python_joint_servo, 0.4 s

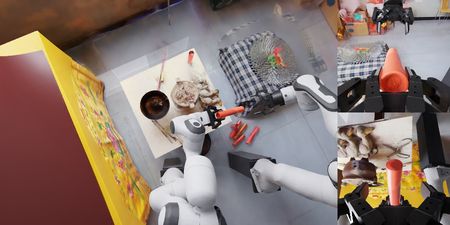R joints -32 3 20 -139 53 103 -8, 413 -203 220, -15 84 -52, -98 -18 0, 85. L joints 13 -14 -35 -156 -103 123 93, 376 -3 241, 15 -88 -44, -98 -17 1, 36. Camera 287 298 1285, 13 0 -99, -10 -100 -1
right.servo_j([-0.567, 0.059, 0.354, -2.419, 0.929, 1.790, -0.145])
right.gripper.move(0.085)
left.servo_j([0.222, -0.243, -0.616, -2.716, -1.796, 2.142, 1.622])
left.gripper.move(0.036)

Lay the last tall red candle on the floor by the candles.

right.servo_j([-0.568, 0.062, 0.352, -2.425, 0.930, 1.795, -0.154])
left.servo_j([0.226, -0.257, -0.617, -2.721, -1.797, 2.139, 1.618])
left.gripper.move(0.000)
